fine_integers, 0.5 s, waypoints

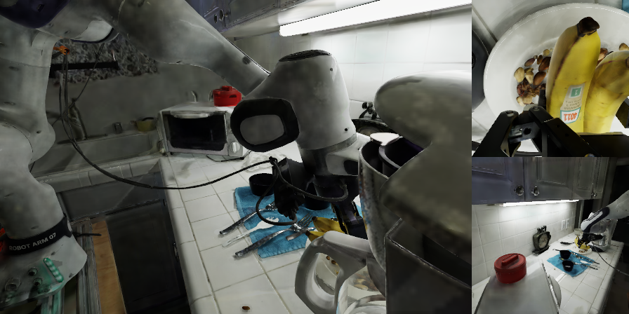R 522 -470 52, 23 -17 -96, 60 80 0, 65. Camera 161 -690 388, 46 81 -37, 85 -52 -8
52197,-47013,5246,9008,27189,-1320,6476

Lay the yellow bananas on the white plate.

53059,-47782,3106,8947,26916,-1415,6516
